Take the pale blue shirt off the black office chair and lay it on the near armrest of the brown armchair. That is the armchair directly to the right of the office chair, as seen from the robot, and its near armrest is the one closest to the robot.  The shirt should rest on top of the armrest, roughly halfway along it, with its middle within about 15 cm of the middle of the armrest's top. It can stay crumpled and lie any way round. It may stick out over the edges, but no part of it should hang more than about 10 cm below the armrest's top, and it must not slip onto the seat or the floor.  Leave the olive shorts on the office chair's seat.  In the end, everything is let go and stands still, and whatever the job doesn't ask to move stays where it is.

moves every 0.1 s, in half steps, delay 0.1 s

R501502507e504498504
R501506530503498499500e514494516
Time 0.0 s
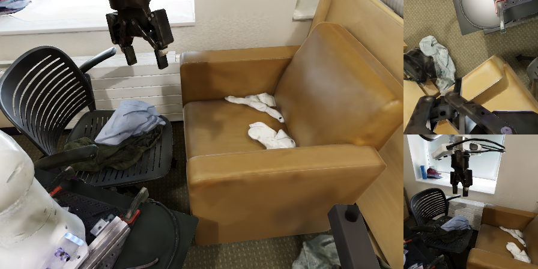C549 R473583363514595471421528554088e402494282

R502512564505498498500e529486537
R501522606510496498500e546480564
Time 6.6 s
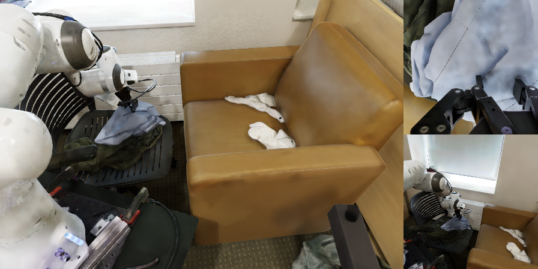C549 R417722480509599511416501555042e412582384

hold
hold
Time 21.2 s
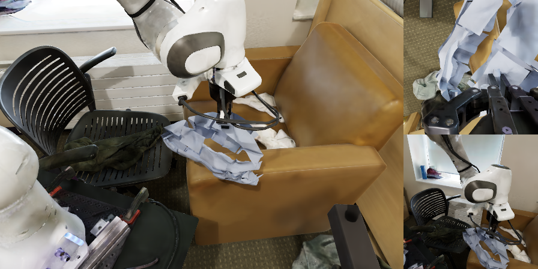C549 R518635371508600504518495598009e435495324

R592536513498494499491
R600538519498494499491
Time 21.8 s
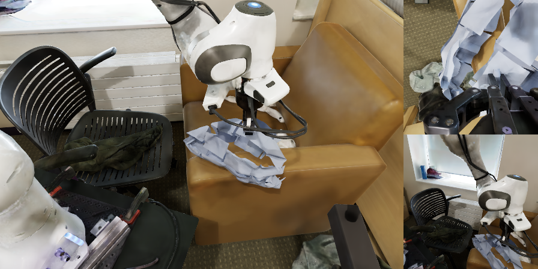C549 R535641372510599503518495598009e445503336

R578534519500494504491
R579538522500494504491
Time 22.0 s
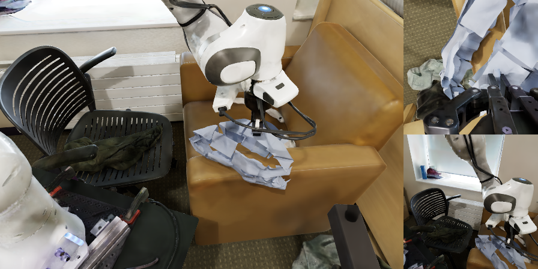C549 R541644373511599503518495598009e449506339

R580544523500494504491
R588548524502494505491
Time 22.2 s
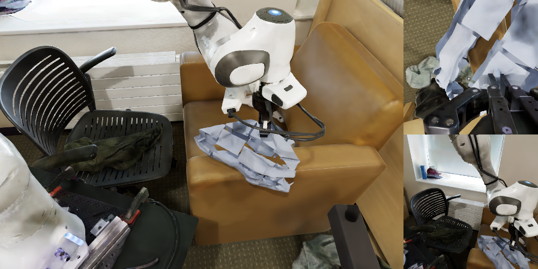C549 R545645374511599502518496598009e451509341

R575544520502494505491
R577550521502494505491
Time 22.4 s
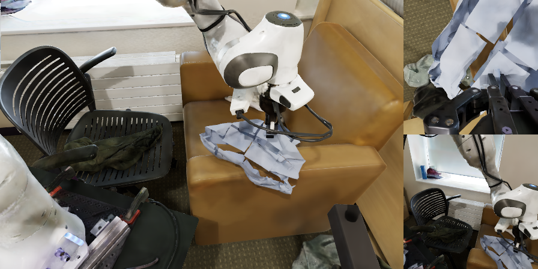C549 R552648375511599502518496598009e456513343

R571550523502494505491
R567550523501494507491
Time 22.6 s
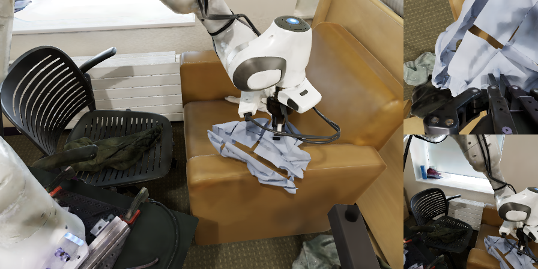C549 R557651376511599502518496598009e459517345

R559548521501494507491
R546538516502494505491
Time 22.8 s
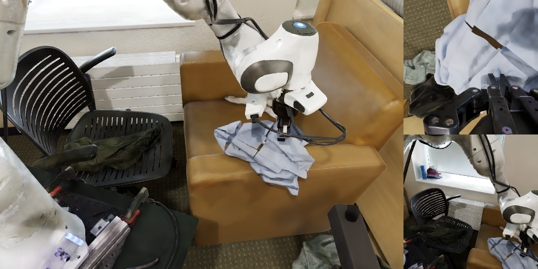C549 R561654377511599502518496598009e462521347

R538534514502494505491
R531528514504494506491
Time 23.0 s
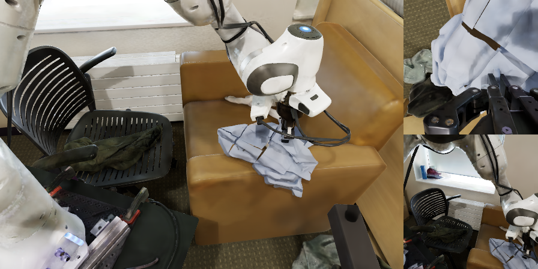C549 R564656378511599501518496598009e465524348

R527524513504494506491
R526522511504494506491
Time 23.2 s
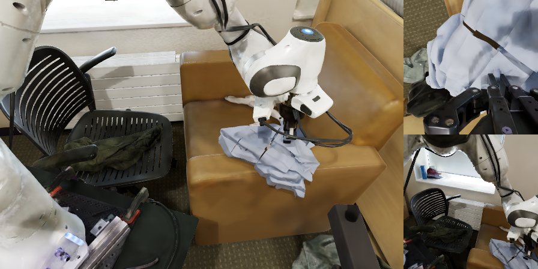C549 R566658378511599501518496598009e466526348

R524522510504494506491
R522522509504494506491
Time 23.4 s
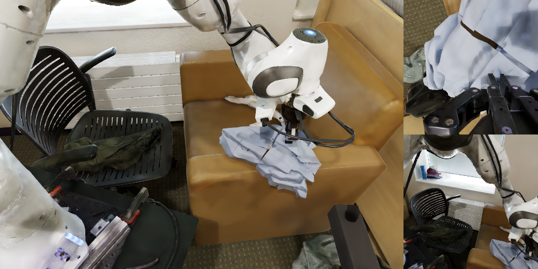C549 R567658379511599502518496598009e467528348

R521522511504496506491
R520522510502496505491
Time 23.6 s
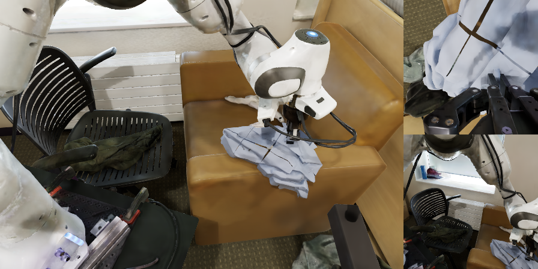C549 R569659379511599502518496598009e468529349

R515518510502496505491
R510516507504496506491
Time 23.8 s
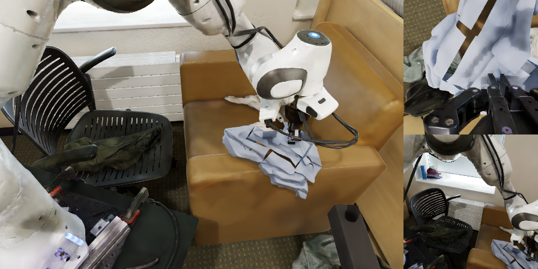C549 R570660379511599501518497598009e469530349

R506512505504496506491
R504510504504496506491
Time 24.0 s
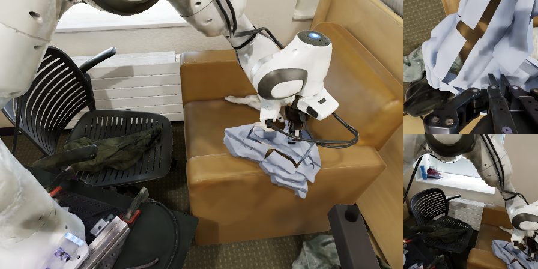C549 R570661379511599501518497598009e469531349

R504510506504496506491
R504510506504496506491
